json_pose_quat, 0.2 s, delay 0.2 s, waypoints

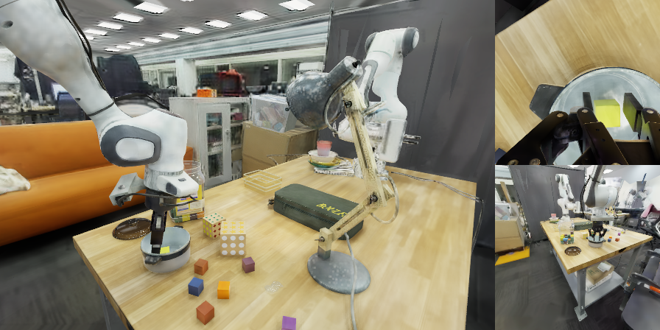R 507 -5 49, -14 13 -98, 71 71 0, 36. Camera 143 -477 440, 84 46 -29, 49 -87 1
{"arm": {"position": [0.507, -0.005, 0.049], "rotation": [0.088, -0.382, -0.919, -0.035], "gripper": 0.036}}

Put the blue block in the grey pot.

{"arm": {"position": [0.498, -0.091, 0.103], "rotation": [0.042, -0.524, -0.851, -0.020], "gripper": 0.046}}
